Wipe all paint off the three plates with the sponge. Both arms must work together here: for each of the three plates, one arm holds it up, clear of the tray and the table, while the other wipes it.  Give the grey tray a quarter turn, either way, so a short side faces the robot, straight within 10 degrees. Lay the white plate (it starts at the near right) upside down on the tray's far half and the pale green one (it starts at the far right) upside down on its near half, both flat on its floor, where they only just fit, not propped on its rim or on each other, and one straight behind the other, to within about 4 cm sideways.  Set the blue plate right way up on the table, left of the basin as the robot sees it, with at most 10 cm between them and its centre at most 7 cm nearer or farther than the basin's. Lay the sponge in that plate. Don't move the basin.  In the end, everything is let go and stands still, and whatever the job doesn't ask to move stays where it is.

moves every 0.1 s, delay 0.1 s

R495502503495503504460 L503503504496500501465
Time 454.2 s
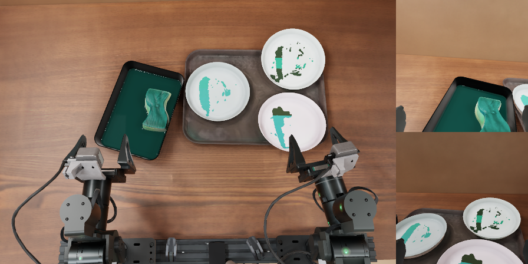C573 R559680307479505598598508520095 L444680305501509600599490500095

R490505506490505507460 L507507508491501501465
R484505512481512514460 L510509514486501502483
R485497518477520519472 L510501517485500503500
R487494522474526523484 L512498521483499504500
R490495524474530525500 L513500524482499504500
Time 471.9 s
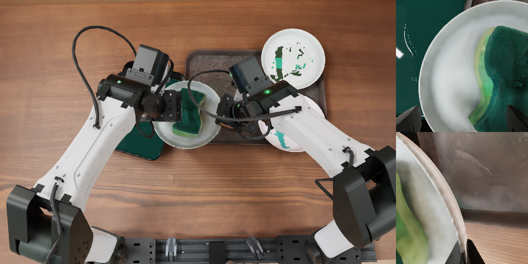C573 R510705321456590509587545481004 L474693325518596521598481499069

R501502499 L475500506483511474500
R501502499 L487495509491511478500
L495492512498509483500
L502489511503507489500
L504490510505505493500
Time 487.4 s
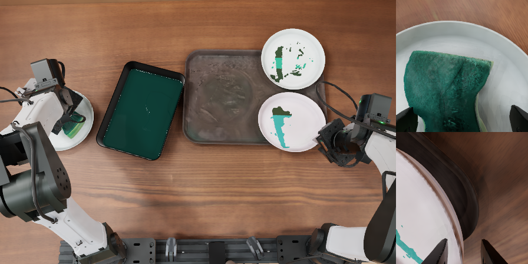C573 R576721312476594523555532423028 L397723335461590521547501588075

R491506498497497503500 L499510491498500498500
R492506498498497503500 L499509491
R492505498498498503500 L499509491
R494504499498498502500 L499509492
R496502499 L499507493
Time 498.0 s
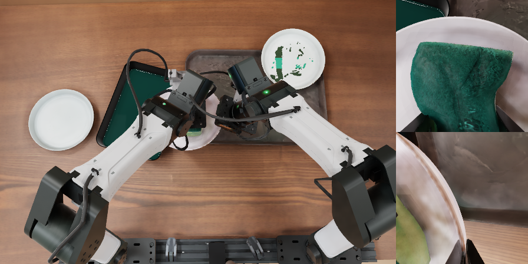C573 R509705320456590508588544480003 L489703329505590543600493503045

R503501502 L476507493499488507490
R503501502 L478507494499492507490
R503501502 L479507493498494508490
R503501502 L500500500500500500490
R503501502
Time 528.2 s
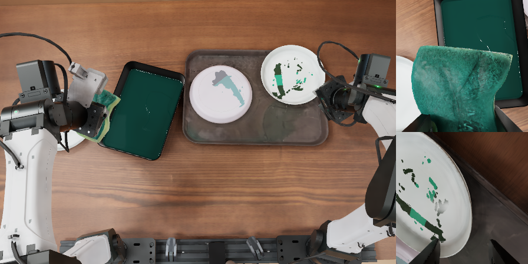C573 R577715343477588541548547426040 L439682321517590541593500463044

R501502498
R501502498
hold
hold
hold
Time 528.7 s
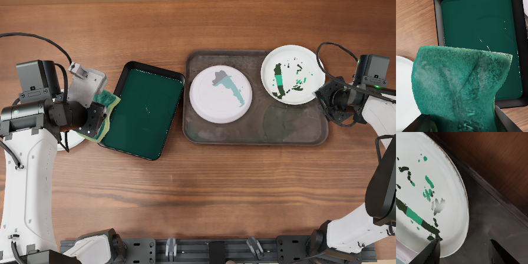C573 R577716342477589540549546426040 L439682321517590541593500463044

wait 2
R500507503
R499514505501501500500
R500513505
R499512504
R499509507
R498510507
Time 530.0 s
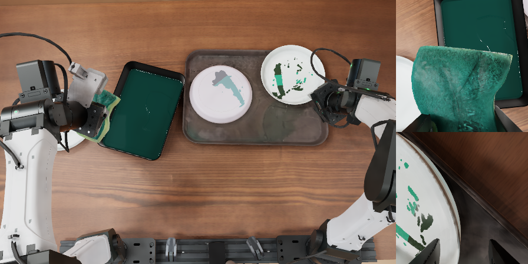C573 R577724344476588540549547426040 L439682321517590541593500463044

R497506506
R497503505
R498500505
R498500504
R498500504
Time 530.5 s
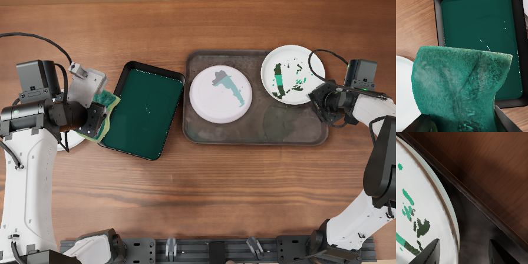C573 R576726345476588540549547426040 L439682321517590541593500463044

R498500504
R498500504
R499500503
R500500502
hold
R499502503500500500460
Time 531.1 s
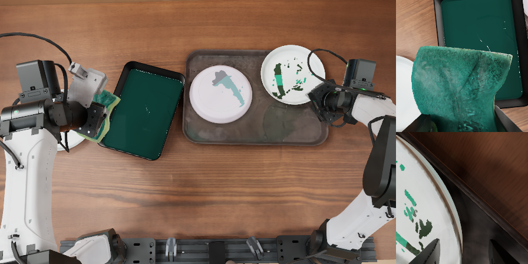C573 R576726346477588541548547426040 L439682321517590541593500463044

R499503503500500500460
R500501504501500500486
R501500504
R501500503
R501500502
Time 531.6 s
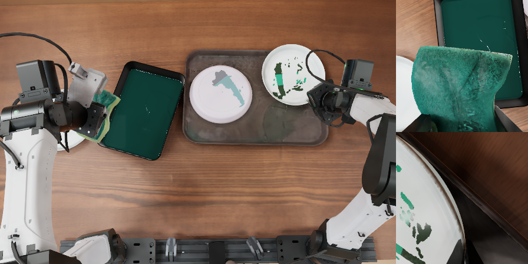C573 R575727346476588541548547426002 L439682321517590541593500463044

R501490502
R501481502
R498463502
R496447503503498500499
R482442502506493499499
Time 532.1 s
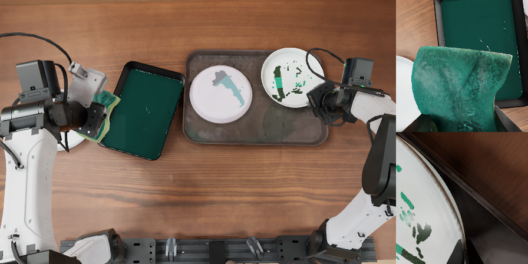C573 R574726343476591534548541423002 L439682321517590541593500463044

R469441505510488499499
R451454496509482500499
R442465489507478500499
R437471483506476501499
R435475478505475502499
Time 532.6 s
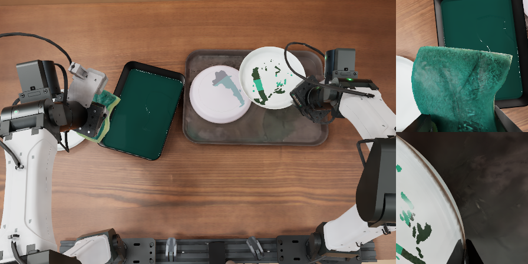C573 R557714339471591529562541433002 L439682321517590541593500463044

R435478475504475502499 L515501503500505500490
R434479473503475503499 L530503507499510501490
R434479473503475503499 L556506512498519501490
R434477475503476504499 L574507517498524502490
R438475480504478505499 L582503517500526501490
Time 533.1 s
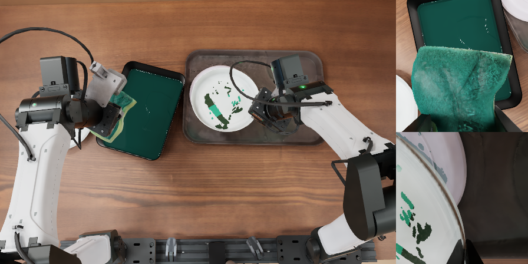C573 R530712327464592515582539457002 L451685322522591535586498450044

R442473486505480506499 L582500515502526501490
R457477492504485505499 L577502511502524500490
R470483495502489504499 L573505509503522500490
R484487499501493504499 L557510507503516500490
R490487502502496504499 L542514506503511500490
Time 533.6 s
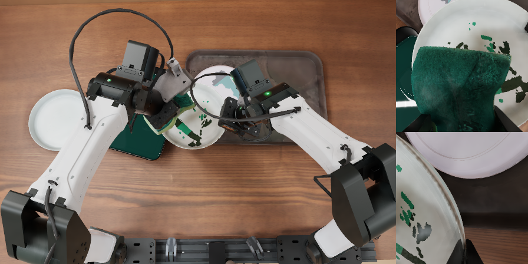C573 R512709320461592508588540475002 L483690326532592524563498422044

R493487503502497505499 L524512505502505500490
R493486503502497505499 L515511503
R493487503502497505499 L508507501
R493486503503497505499 L505507499
R494488503502498504499 L504506498
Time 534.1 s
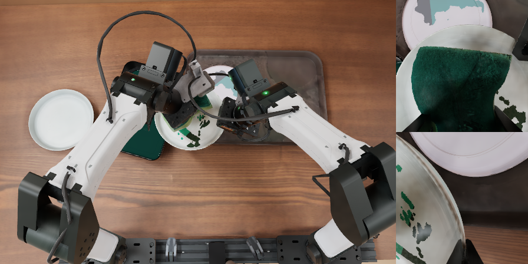C573 R512708320460591507588541477002 L491693328535591524557500418044

R496490502502498503499 L504506498
R498492502 L504506498
R500495501 L504506498
R501496500 L503505498
R501496501 L501503499
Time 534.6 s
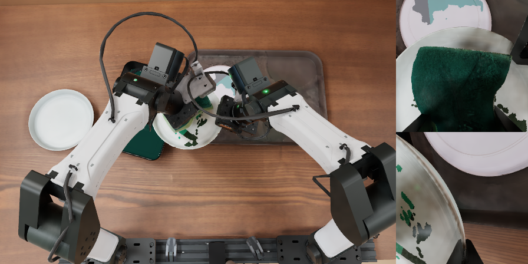C573 R510707321457590507588543479002 L492694328534591524557500418043

R501496501
R501497501
R501498501
R501499500
hold
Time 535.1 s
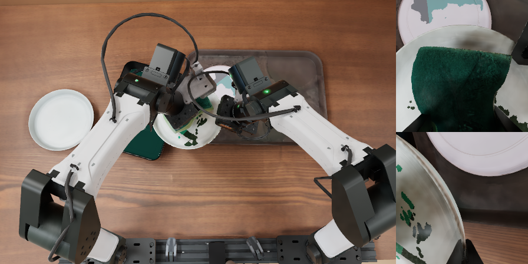C573 R510706321457590508588544480002 L492694327534591523557500418043

hold
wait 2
L499507500500501502490
L497517500501501503490
L496525499501501505490
L494527498500501507490
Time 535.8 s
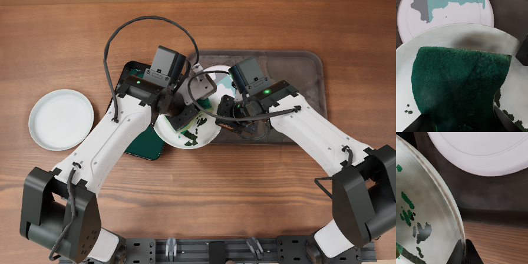C573 R510705321457590508588544480002 L492698328533591524557501418043

L495517499501501505490
L495511499500501504490
R498500499 L489509506498497502490
R498500499 L485509512496494501490
R498500499 L479507513496491500490
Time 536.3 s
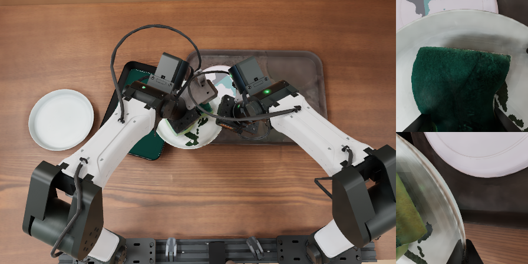C573 R511706321458590509588543480002 L492702328531592524557503418043

R498500499 L472504514497488500490
R497500498 L475503502499485502490
R497499498 L482503490501485504490
R497499499 L493503480502484505490
R498499500 L502503475501484506490
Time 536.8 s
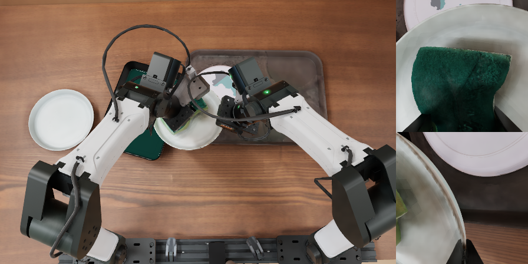C573 R510706320458590508588543480002 L488703329530591529566502425043

R500499503 L512504480500484504490
R499498503 L517505486499484502490
R499498503 L512504498499484500490
R498498502 L506504507498484499490
R499498501 L493503517498484500490
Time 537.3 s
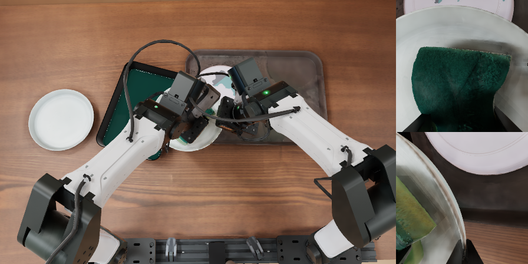C573 R510706320458591508589542481002 L493703324520591535577507436043

R498498501 L485502523499485500490
R497498499 L472501522499486499490
R497498498 L459501520498485498490
R497499498 L459502511498485499490
R497499498 L464502500498485500490
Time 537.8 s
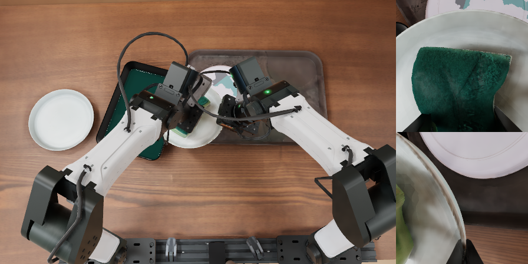C573 R511706321458590509588543478003 L489703330519591537586503448043

R498499499 L479502488499485502490
L489503481500485504490
R502500502 L505505481500484506490
R502500504 L519505481500484505490
R502500505501502499499 L522505488499484503490
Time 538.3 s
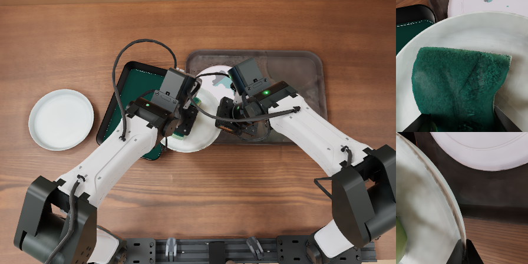C573 R510706319457590506588544481003 L487702327511590542592507462043

R501499504 L519505497499484501490
R500499503 L509503510499483500490
R499498502 L504500515500484499490
R497498500 L491499514500482499490
R497499499 L481499511501481499490
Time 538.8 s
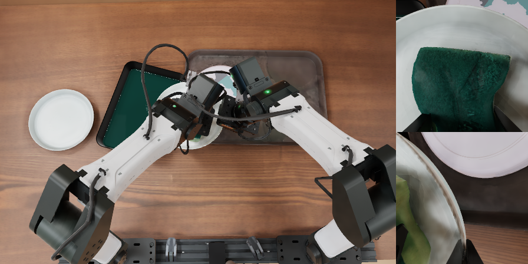C573 R511706321458590509588543479003 L493703327503590543597508478043

R497499498 L477499509501483500490
R498499499 L475500505500483500490
R498499499 L472500502500484501490
R498500499 L471500500500484501490
L471500499500486502490
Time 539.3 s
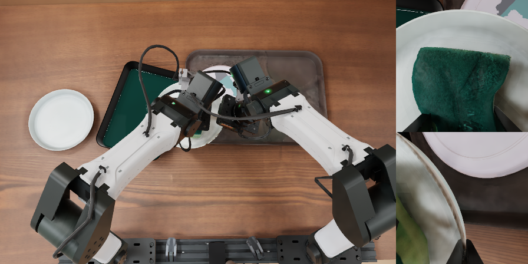C573 R511706321457590508588543479003 L490702329500590544600504493043

L471502497500487503490
L473503496499489503490
R502501500 L473504494499486504490
R503501501 L474505493499482504490
R503501501 L475505492499482504490
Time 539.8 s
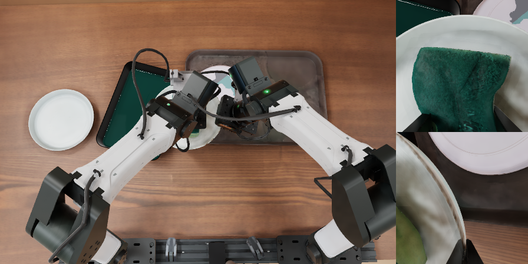C573 R510705320456590507587544480003 L487702329497589545600501505043

R502501501 L478504493499486505490
R502501502 L481504494499491505490
R502501502 L484503494499494505490
R502501502 L485503494498496505490
R502501502 L500500500500500500490
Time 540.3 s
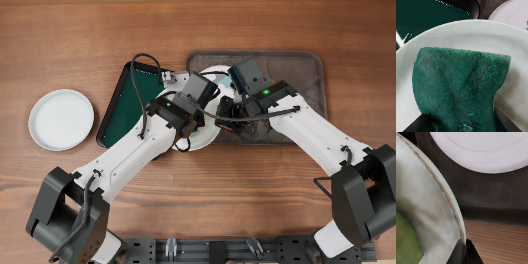C573 R509706320456590507588544481003 L485702328492589545599501517043

R502500502
R502500502
R502500501
R502500501
R502500501
R502500501
R502500501
R502500501
R502500501
R502500501
hold
L499481499505500497490
L499461500510500493490
L493445500512501492490
R500502497 L489434504512503491490
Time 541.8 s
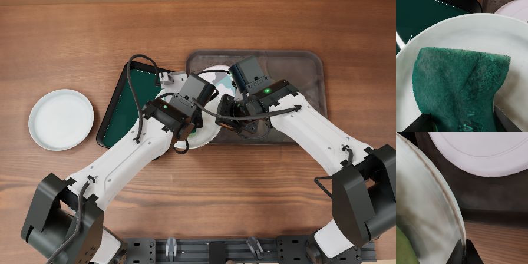C573 R510705321456590508587545480003 L484698327493588547599499517043

R501505494 L469444502507512495490
R501504494 L454454502504521498490
R501504495 L440468496501533502490
R501504495 L435483488498543505490
R501504495 L447493485497544506490
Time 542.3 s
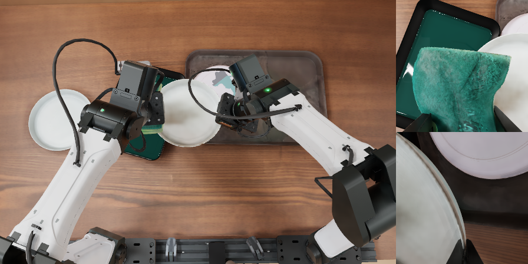C573 R510705322456589509587545480003 L463684325502588547600496503043

R501504496 L464495488500543504490
R502504496 L489490496504533501490
R502504497 L501488502506522500490
R502503497 L507487505506513499490
R501501499 L504487505506506498490
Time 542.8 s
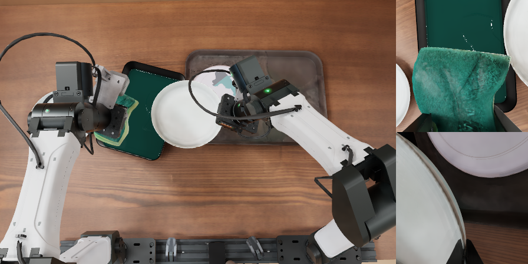C573 R510705321456590508587544479003 L449685320514592537594500466043

L502487506505503498490
L501487506505501498490
L500488506505500499490
L500488505505500499490
L500489505504500499490
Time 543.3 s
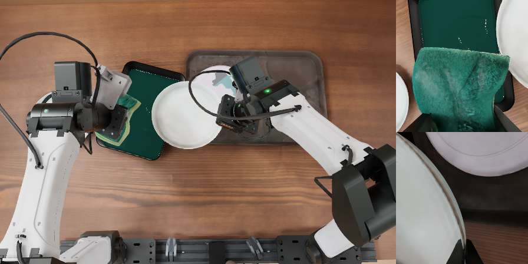C573 R510706321457590508587544479003 L450685320516591538593499462043

L500492504503499500490
L500496503
hold
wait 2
R504491504505497501499 L490504503500496500490
R509481507510493503499 L480508506500492500490
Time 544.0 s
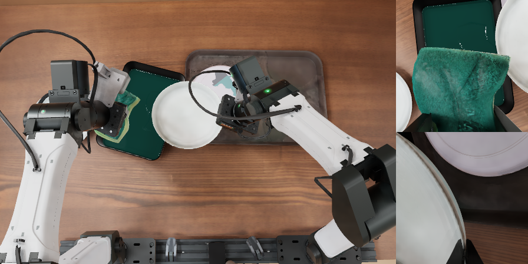C573 R510705321457590508588544480003 L450682321517590541593500463043

R513473511516488505499 L463516510498484500490
R517472514519486506499 L452526511496479500490
R518474515523483506499 L445536511493476500490
R518476514525481505499 L443541509491475499490
R520477514528480502499 L443544506491475499490
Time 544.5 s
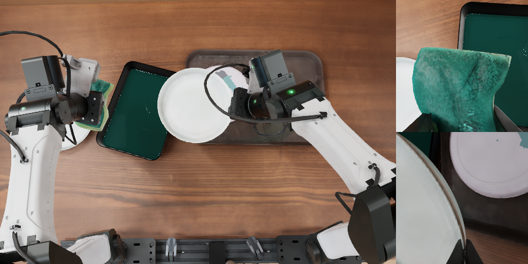C573 R517695326450584523586550503002 L433684329506587548599501484043

R520478515531480500499 L443543506491474499490
R522480516535480497499 L446542505492476498490
R523481516536480494499 L448541504492477498490
R524484516538482489499 L454539502494483499490
R524486517539483485499 L460537501496488500490
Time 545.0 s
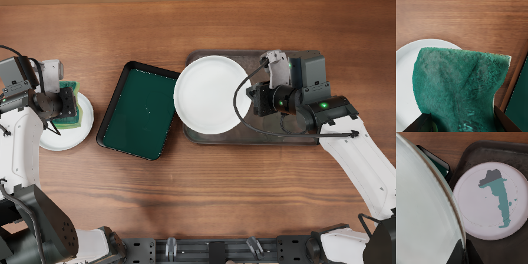C573 R527685335445568549583537542002 L411698333494590544599499515043

R526489517540486480499 L468536497496494500490
R528492518540489476499 L475538493495497499490
R530496518539493470499 L484534491494499499490
R532499519538497466499 L491531490493501498490
R533502519535501463499 L499526490494501498490
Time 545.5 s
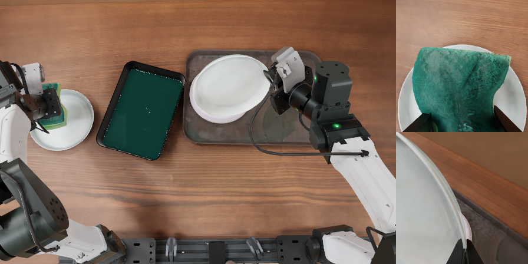C573 R536677344450544575578484561002 L398705335488589544597501524043

R535504520533504460499 L501522491495501498490
R535508520530507458499 L503519491495501498490
R536514521527510457499 L504520489494501497490
R535524520520513456499 L504520489494501497490
R535527519517515457499 L504520490494501497490
